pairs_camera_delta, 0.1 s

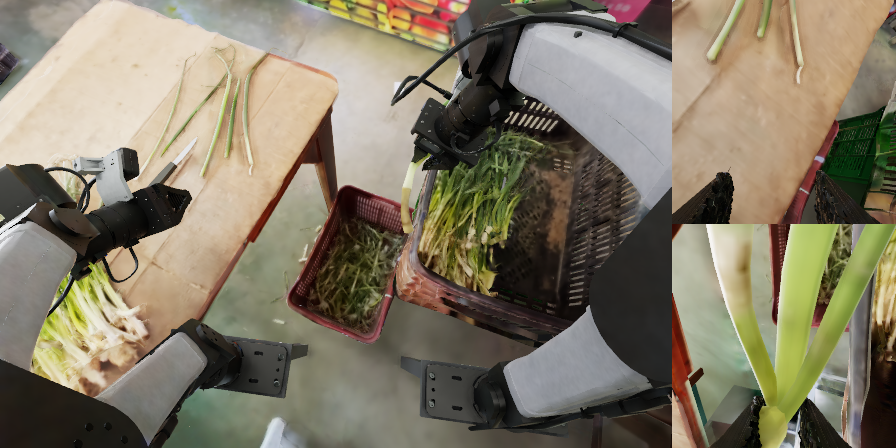R 141 -104 524, -24 29 93, 86 50 7, 19. L -273 -40 540, 27 -37 89, 89 -25 -38, 42. Camera 615, -5 -35 -94

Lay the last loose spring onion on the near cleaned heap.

R: position x=-30 y=-27 z=-1 rotation rx=+6.2 ry=+3.0 rz=+3.8 grip=-12 | L: position x=+41 y=-12 z=-9 rotation rx=+2.5 ry=+3.2 rz=+1.4 grip=+5
